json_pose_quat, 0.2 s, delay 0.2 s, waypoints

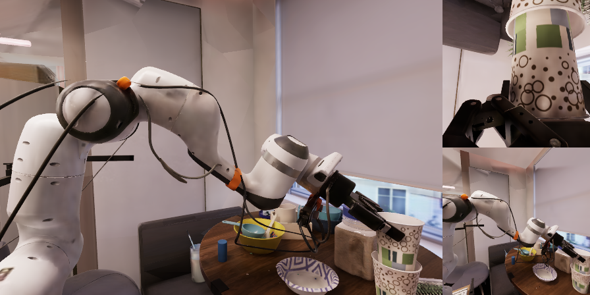R 685 -280 180, 43 -73 -53, 85 52 -3, 75. Camera 132 -539 392, 45 89 -6, 89 -45 -1
{"arm": {"position": [0.685, -0.280, 0.180], "rotation": [0.416, 0.422, 0.767, -0.245], "gripper": 0.075}}

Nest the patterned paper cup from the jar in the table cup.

{"arm": {"position": [0.682, -0.278, 0.146], "rotation": [0.419, 0.423, 0.768, -0.234]}}
